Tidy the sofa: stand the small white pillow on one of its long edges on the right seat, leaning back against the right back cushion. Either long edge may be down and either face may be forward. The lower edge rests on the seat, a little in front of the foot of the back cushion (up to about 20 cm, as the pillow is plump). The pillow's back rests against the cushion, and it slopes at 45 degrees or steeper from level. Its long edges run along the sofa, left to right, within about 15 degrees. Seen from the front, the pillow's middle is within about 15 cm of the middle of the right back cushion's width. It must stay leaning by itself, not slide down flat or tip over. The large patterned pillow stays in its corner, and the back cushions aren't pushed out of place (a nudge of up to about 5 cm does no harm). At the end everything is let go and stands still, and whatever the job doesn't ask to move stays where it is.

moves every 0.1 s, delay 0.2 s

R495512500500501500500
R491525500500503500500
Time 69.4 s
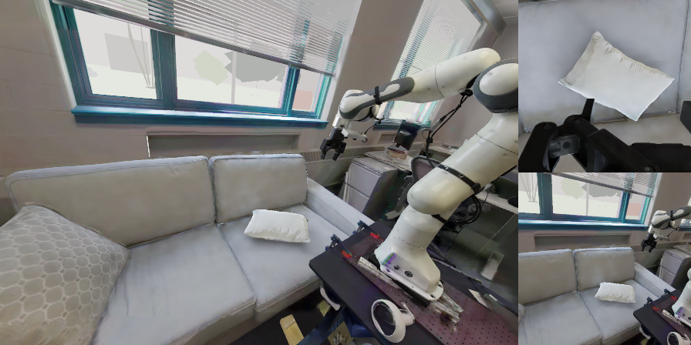C526 R602582482491599492409488461082e660480385

R483542500500505501500
R477554500500507501500
R472564499500508501500
R470569499500509501500
R469571498500510501500
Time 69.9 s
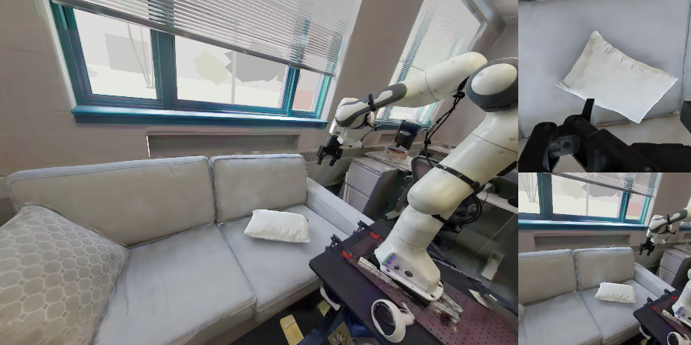C526 R599595481490599492407488465082e656481390

R469571498501510501500
R469571497502510501500
R469571496502511501500
R469571495502511500500
R470571494503511500500
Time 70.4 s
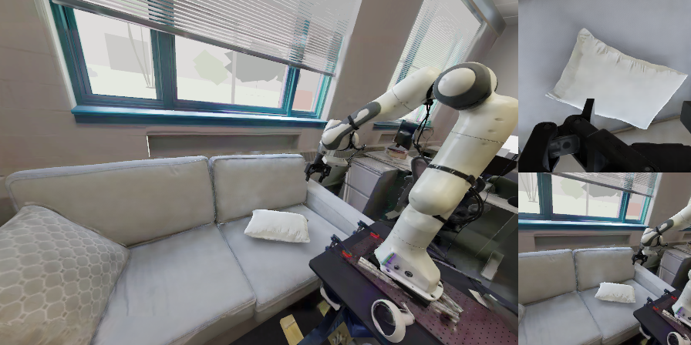C526 R589622479490599495404489474082e644484404

R470571494503512499500
R470572493504512499500
R470572493505512499500
R470573494505511498500
R471573495506511498500
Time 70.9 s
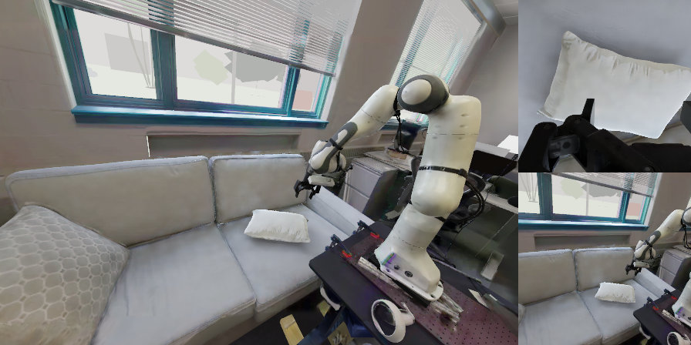C526 R579650474491600501401491487082e626496418

R472574496507512497500
R472575497508512496500
R472575496509512496500
R473573496510511496500
R474570496510511496500
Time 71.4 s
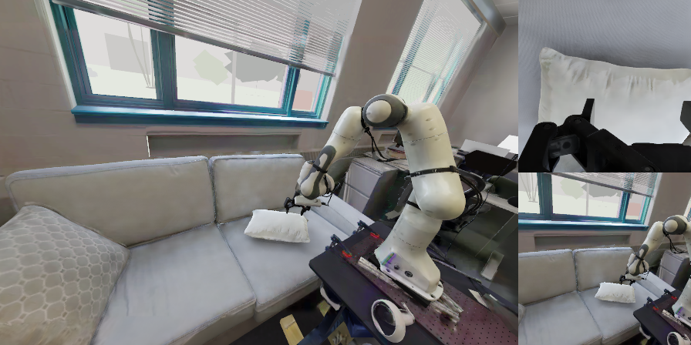C526 R571673468496600507400496498082e607511423

R478562499510510497500
R480555501509509497500
R485537506507506499500
R489521509506504500500
R493509511504503501500
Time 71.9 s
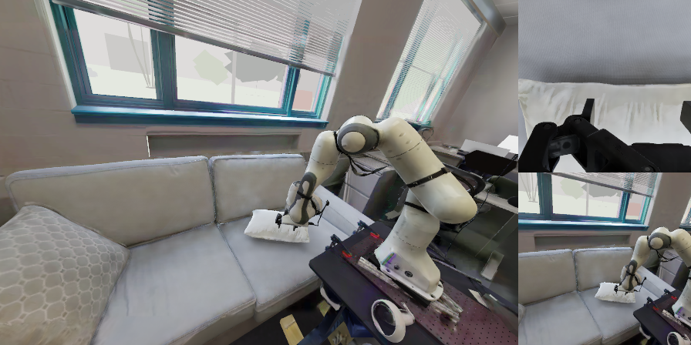C526 R564695463503599516400501508082e589531416

R496502511503503501500
R496499510502502501500
R497499507502502501500
R497500504
R499501501
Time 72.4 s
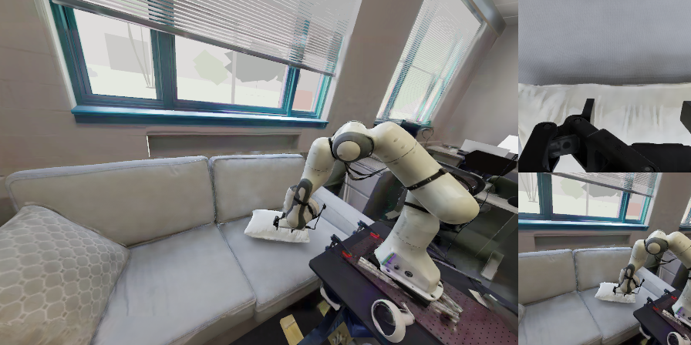C526 R563696465502598518400500510082e586535414

hold
hold
hold
hold
hold
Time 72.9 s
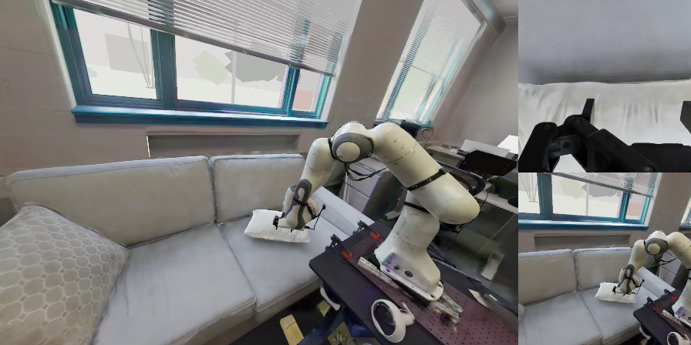C526 R563696465502598519401500510082e586537414

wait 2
R500513503
R500526505501500500500
R501543507
R501557507502501500500
R500566508
R498571508
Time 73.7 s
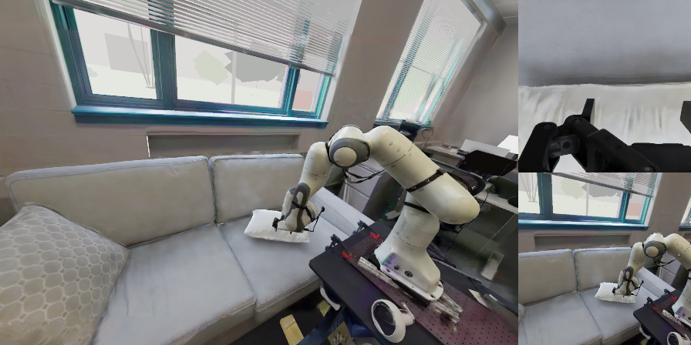C526 R564704467503598521401501510082e584544415

R496567510501500501500
R495562513502500502500
R495548519503500502500
R497536526505500502500
R503522531505496501500
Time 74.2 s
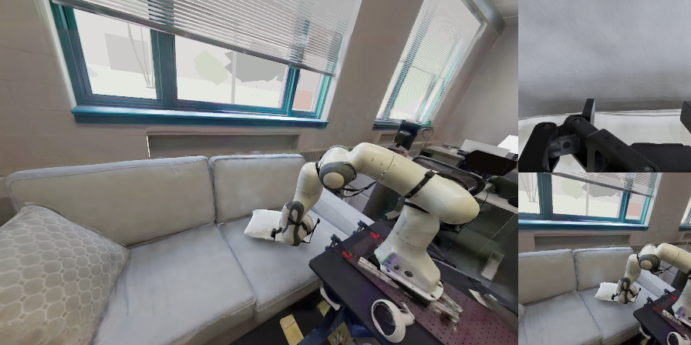C526 R565727470504597524401502510082e583565416

R508513533505493501500
R514508535504487501500
R519506537504482501500
R522505543505478501500
R524504547505477501500
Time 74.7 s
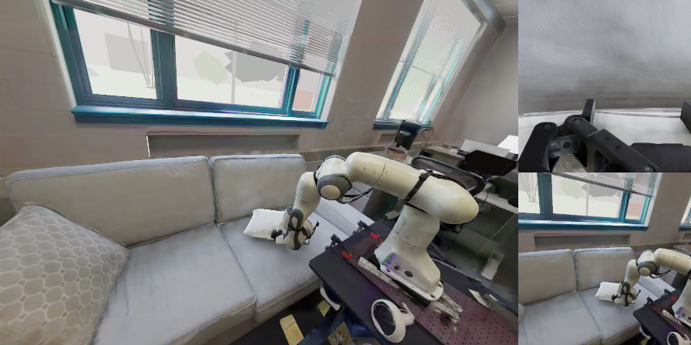C526 R569731482500595532400500499082e586575421

R521505548506476501500
R516504551507475502500
R509502554509475503500
R505501556510475504500
R500501557511476505500
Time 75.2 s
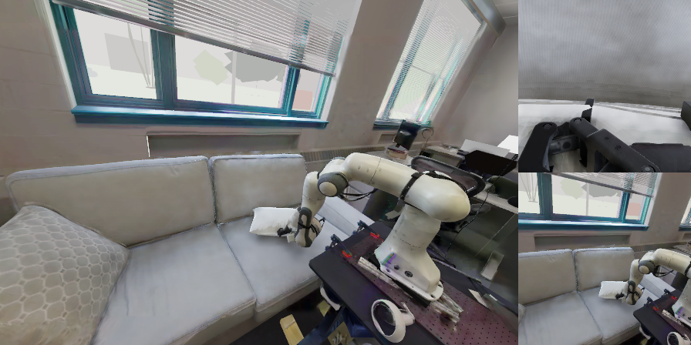C526 R578733495491593537404501474082e595580433

R496500556511477506500
R488493547510484507500
R477484540510489507500
R472472531508493506500
R468460526506495505500e502477510
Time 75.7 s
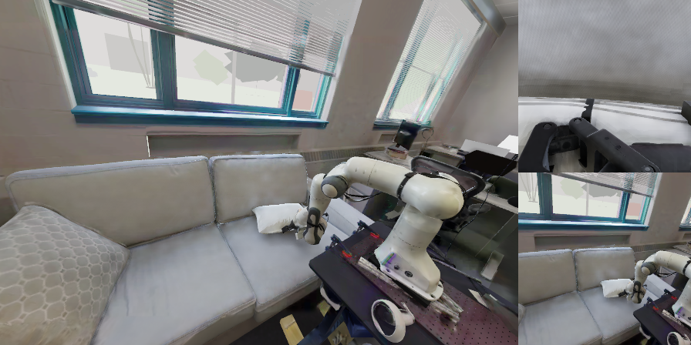C526 R583734510479588543411501454082e605586442

R467449527505496504500e500462513
R468438529504497504500
R468431533503499504500
R468428536502499504500
R469433536
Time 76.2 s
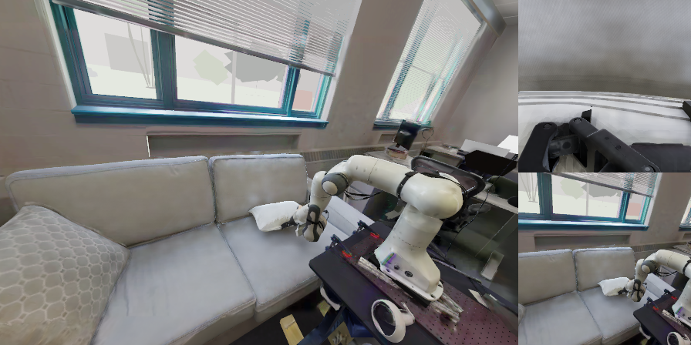C526 R577722517475585547413502451082e606580444

R477444531
R482453528497499499500
R480457530497498499500
R478459532497498499500
R476461535497498499500
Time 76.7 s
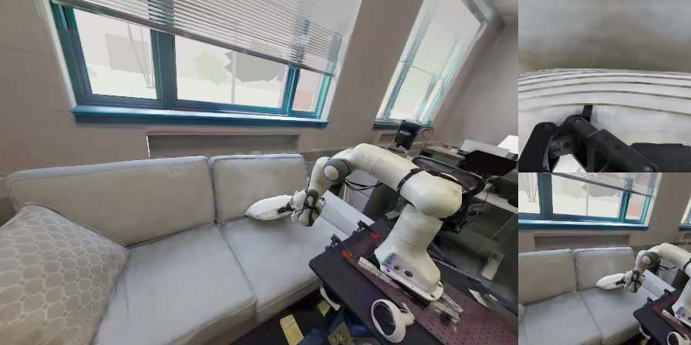C526 R569704530474584548412500452082e607568448

R476466537497498499500
R479470539498497499500
R482476540499497499500
R483480540500497499500
R484485538501497499500
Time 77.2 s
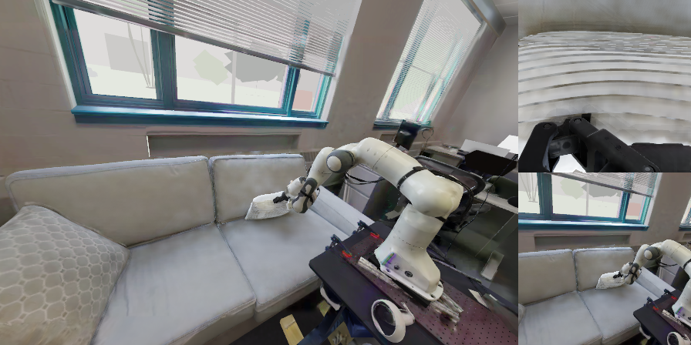C526 R560694542474584547412499453082e610563451

R484489537502497499500
R486494534503497500500
R487498533503497500500
R489499530503496500500
R490497530503496500500
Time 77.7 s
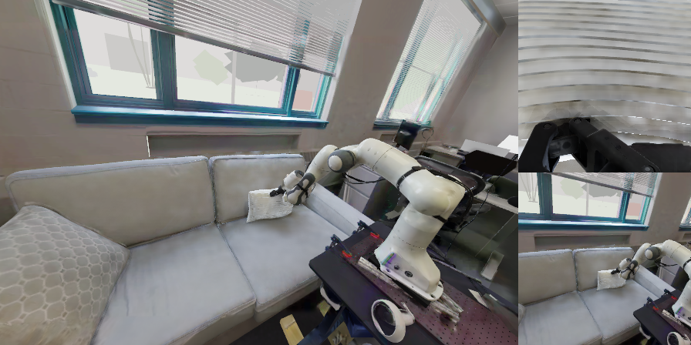C526 R554691551474584548412499453082e613566452

R494497525503497500500
R497498522503497500500
R499499517502497499500
R501499513501497499500
R502498511500497498500
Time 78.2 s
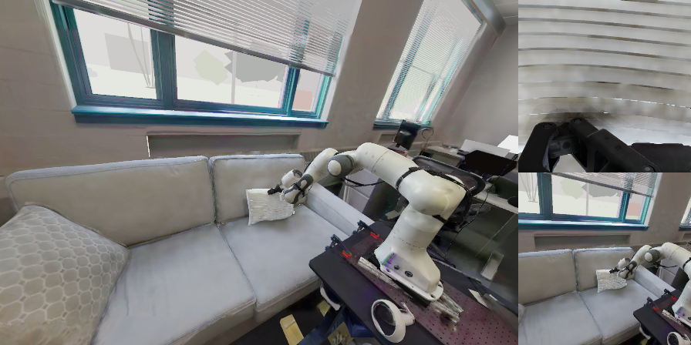C526 R551691556472582550412499452082e614571453

R504498510500497498500
R504497509500498498500
R505498509500498498500
R504498507
R503499505
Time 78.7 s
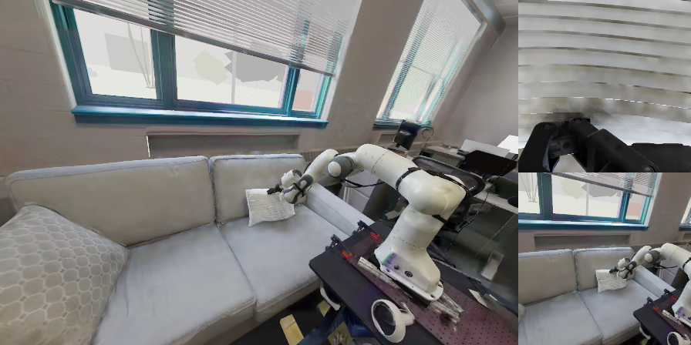C526 R551691557472582550412499452082e615572453

hold
hold
R498501498
R498501498
hold
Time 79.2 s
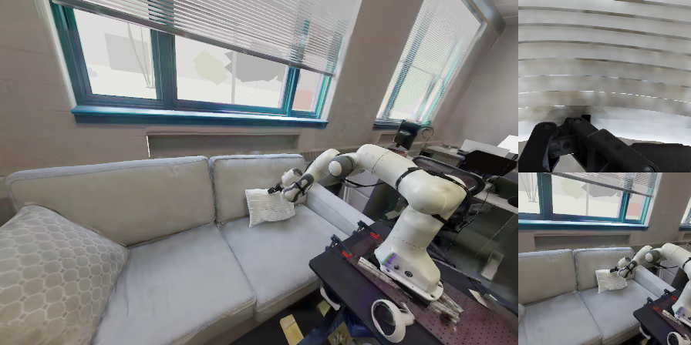C526 R552690559472582549413500451082e616573454

hold
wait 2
R505490490
R511481481498500499500
R519468468496500498500
R527456457495500497500
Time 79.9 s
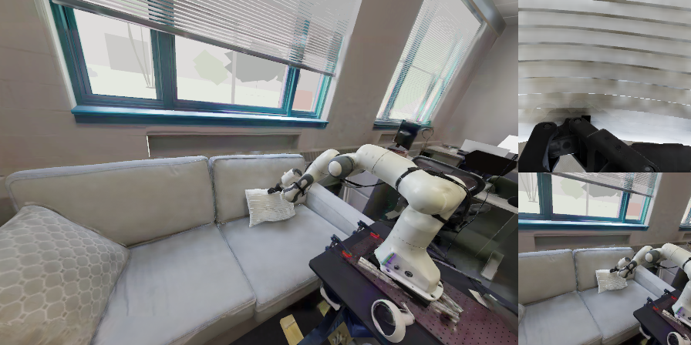C526 R551690557471582549413500450082e616567454

R535445447493501496500
R540439439492502495500
R543438434491502495500
R544438431491502495500
R542444435492503496500
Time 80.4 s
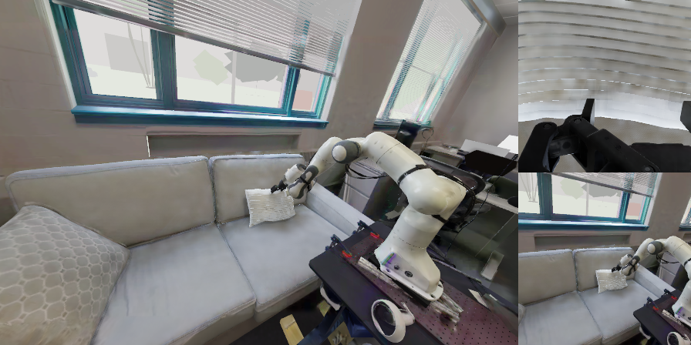C526 R558675545474586544414501448082e616546451

R540450439493503497500
R532465453494503498500
R524477466496503499500
R518486477497503499500
R514492483498503500500
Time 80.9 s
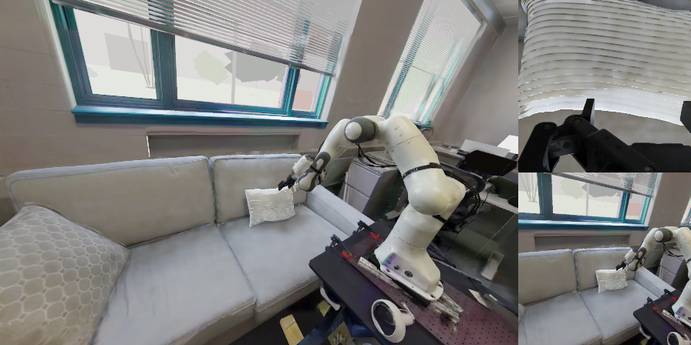C526 R566662532477589539415501448082e618527447

R512494487498503500500
R510493489499503500500
R508493491
R506494493
R502496495
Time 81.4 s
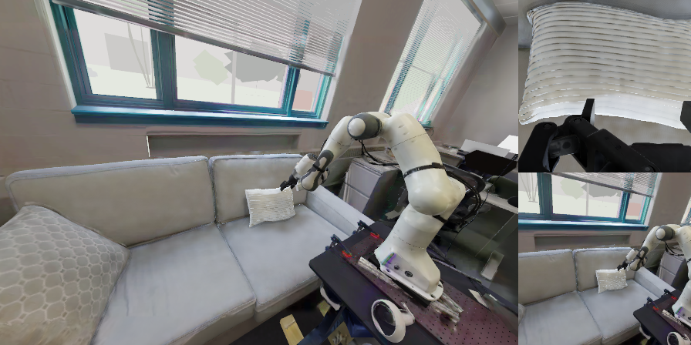C526 R568661529478590538414501450082e619523445

R500499498
hold
R499502502
R499502502
R499502502
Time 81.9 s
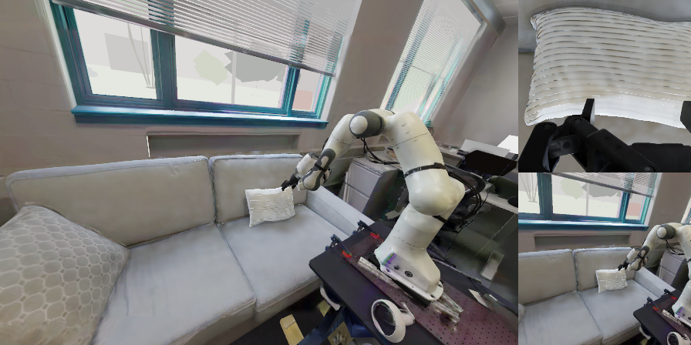C526 R569660527479590538413500451082e619521444

R499502502
R499503502
R499503502
R499503502
R499503502
R499502502
R499502502
R499501503
R499500503
R499500503
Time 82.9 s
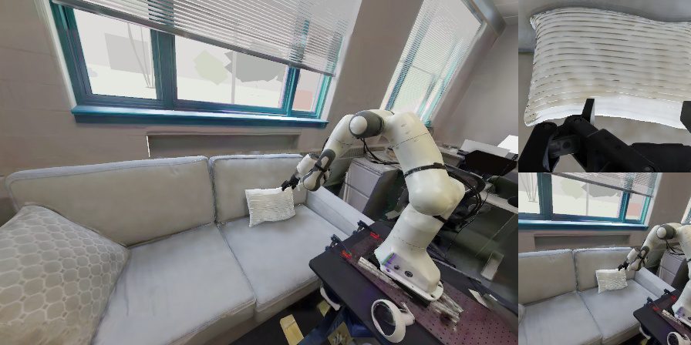C526 R569660527478590538413500450082e619521444

hold
hold
hold
hold
hold
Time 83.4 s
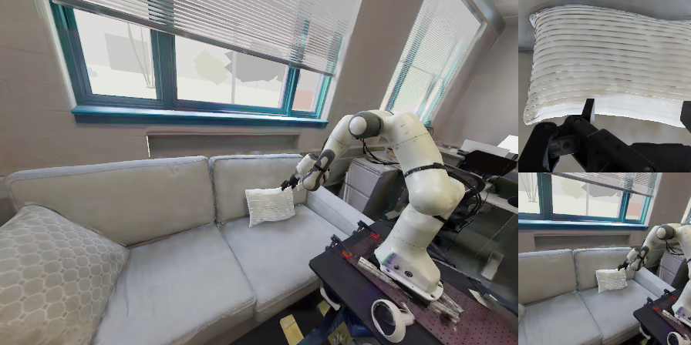C526 R569660528478590538413500450082e619522444

done
